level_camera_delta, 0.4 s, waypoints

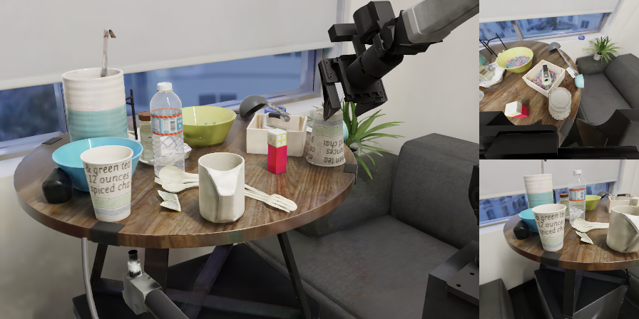R 214 281 989, -29 59 75, 93 0 36, 73. Camera 405, 0 36 93, 100 0 0

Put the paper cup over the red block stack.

R498490505503501501501
